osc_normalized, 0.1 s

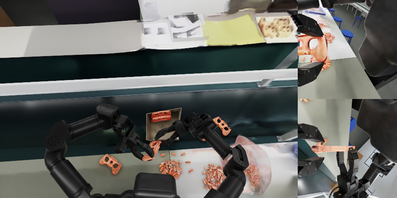R 334 -30 239, -53 80 -27, 56 58 60, 43. L 239 24 262, -46 -66 -60, -6 69 -72, 68. Camera 61 22 1287, 46 2 -89, 7 -100 1

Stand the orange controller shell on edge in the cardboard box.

[-0.006, 0.011, -0.004, 0.000, 0.000, 0.000, 0.18, 0.000, 0.000, 0.000, 0.000, 0.000, 0.000, 0.07]
